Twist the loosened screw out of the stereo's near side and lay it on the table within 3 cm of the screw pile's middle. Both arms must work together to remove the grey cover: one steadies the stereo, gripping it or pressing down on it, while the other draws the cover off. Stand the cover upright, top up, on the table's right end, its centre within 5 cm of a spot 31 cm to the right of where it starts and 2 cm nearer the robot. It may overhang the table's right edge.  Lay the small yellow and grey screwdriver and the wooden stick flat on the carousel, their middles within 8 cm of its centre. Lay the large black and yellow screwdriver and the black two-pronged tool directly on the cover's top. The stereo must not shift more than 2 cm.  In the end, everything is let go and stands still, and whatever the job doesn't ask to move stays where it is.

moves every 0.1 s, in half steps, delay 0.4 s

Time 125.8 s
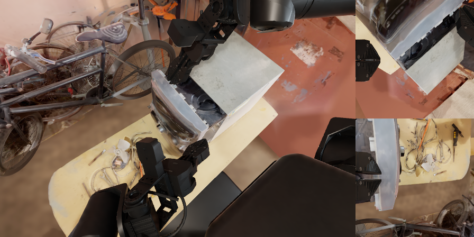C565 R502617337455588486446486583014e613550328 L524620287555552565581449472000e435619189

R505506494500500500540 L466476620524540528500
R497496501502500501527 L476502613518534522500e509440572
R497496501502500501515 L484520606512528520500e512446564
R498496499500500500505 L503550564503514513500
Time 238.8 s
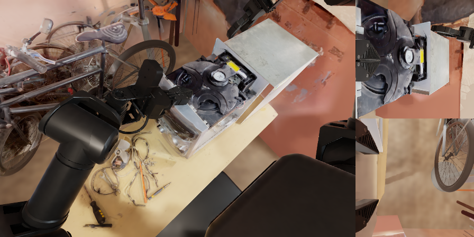C565 R568637415475595521579508561080e585536327 L515620328567553551559502420000e436604224

R505502498 L482534495491496504500
R505502498 L482534495493496505500
L482534495493496505500
L482534495492496503500
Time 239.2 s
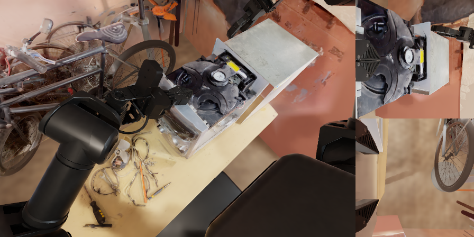C565 R568637415475595521579508561080e585536327 L515620328567553551560502420000e436604224

L482534495492496503500
L482534495491496504500
R496474504 L478508491491496504500
R490450511 L473480486493496505500
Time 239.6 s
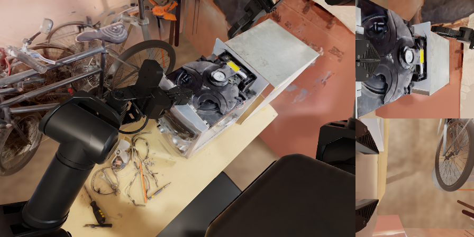C565 R569637415475595520579508561080e585536327 L515620328567553551560502420000e436604224

R496414503511492505500 L452452467496498504500
R503392486520484514500 L437430452
R527406446528476528510 L424448432500498504514
R522450453524482523510 L459474452503500504506
R528464422523480530508 L452496444500500504500e481502441
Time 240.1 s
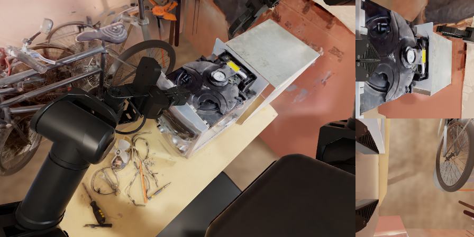C565 R569631414475595520579508561080e586534325 L512618325566557549560499420000e435601223

R539448410537468537510 L445520418497504505505e477510412
R553444390538466544508 L427542409496500507507
R542456413529474535509 L450568409496502507520
R533464443523484525506 L458582414496504507517
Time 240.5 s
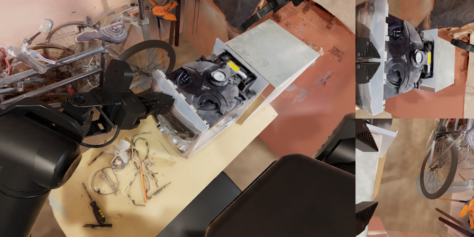C565 R574618406459586530567507574088e607520311 L500611314564560549561500421005e428596211

R517478475513492513500 L469594415495504506523
R507490495504500506500 L473596417495502506516
R501494503 L480600416493504505515
R500494504 L483604419493504505509e517500421
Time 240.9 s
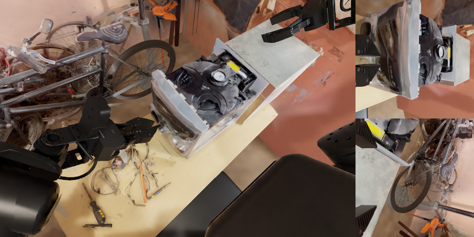C565 R583610387433565536548501588098e633520291 L486622296560564547561501421017e425597191

R500492504 L491606421493504505506e520500429
R500492504 L497606422494502504500
R500494504 L498608425496502504500
R500496504 L498610425494502504500
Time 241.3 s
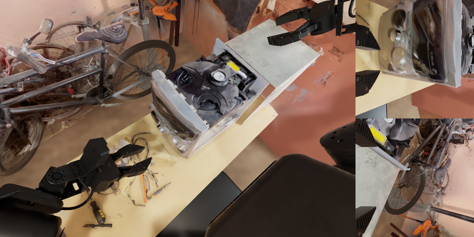C565 R584609385430561536546501589100e637522288 L479642280557570544560501420038e426596171

R501496503 L498608425494502504500
L497606427494502504500
L499584441
L498562454497502501500
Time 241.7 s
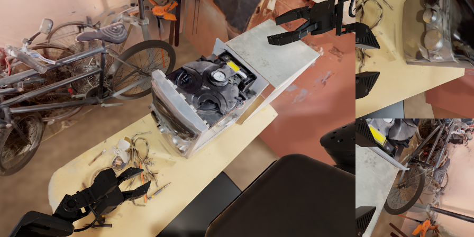C565 R584608385429561536546500589100e637522288 L476665265554574540559501419042e430595159

L500530478
L504506493
L504496502
L504496502
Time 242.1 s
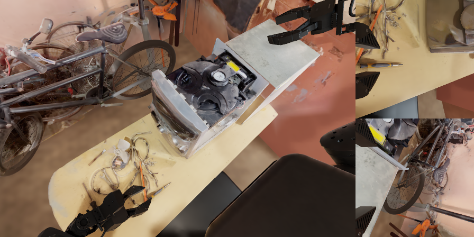C565 R584608385429561536546500589100e637522288 L475684252552577537558500419042e432595155

L504496502
L504496502
L502496501
hold
hold
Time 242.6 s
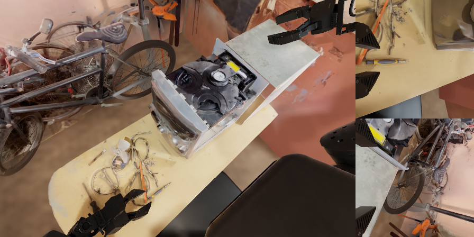C565 R584608385429561537546500589100e637522288 L475687250552577537558500419042e432595154

hold
L512512508
L520526513500496500500
L534540517
L538548517498496499500
L532540516498498499494
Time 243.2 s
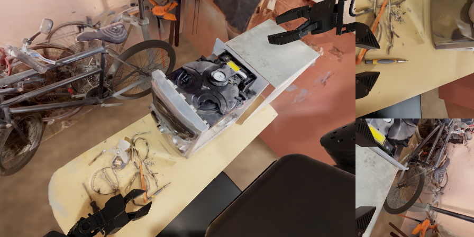C565 R584608385429561537546500589100e637522288 L475687250552577537558500418042e432596154

L523532512498500499494
L517528511500500500489
L518528509500500500491
L511518505498500499465
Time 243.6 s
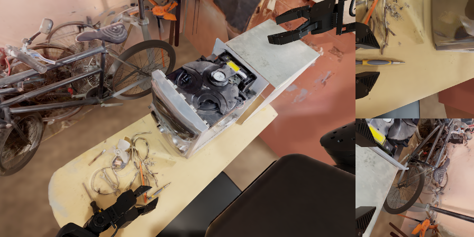C565 R584608385429561537546500589100e637522288 L481694254551577538560501420041e433603158

L504506502498498499468
L498504499500498500479
L496504498500500500489
L497504496497500501489
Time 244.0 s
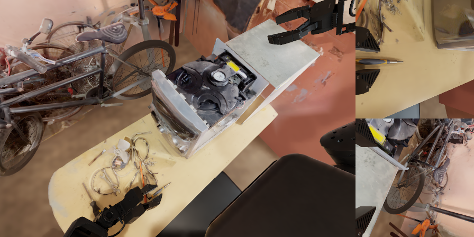C565 R584608385429561537546500589100e637522288 L485699257551577538560501420026e434608160

L497504496497500501489
L498504499
L498504499
L498504499
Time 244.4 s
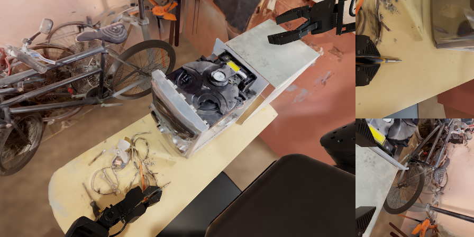C565 R584608385429561537546500589100e637522288 L485700257551577539560500420012e434609161

L498504499
L498504499
L498504499
L498504499
